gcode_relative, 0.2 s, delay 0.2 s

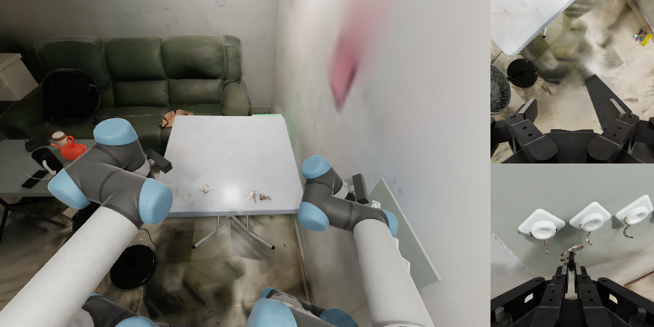R 311 -407 295, -15 -65 -75, -97 22 0, 8. L 335 254 373, 1 1 -100, -64 -77 -1, 85. Camera -65 -12 975, 68 -3 -73, -4 -100 1

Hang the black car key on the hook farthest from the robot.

T1 G91 G1 X-0.7 Y-0.8 Z0.8 A0.0 B0.0 C0.0 S0.0
